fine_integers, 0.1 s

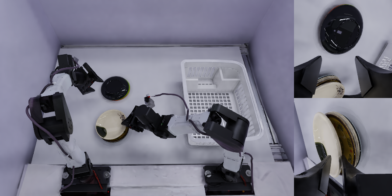R 220 141 75, 51 63 -59, -8 -65 -76, 21. L 412 292 109, 52 -34 -78, 41 -70 58, 62. Camera -161 48 968, 50 -1 -87, -1 -100 0
22027,14120,7475,-22334,3686,-5724,2125,41221,29211,10932,24372,7880,5686,6185

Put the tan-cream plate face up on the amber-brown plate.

21206,10814,8931,-22674,3730,-5618,2162,41216,29210,10932,24373,7881,5684,6243
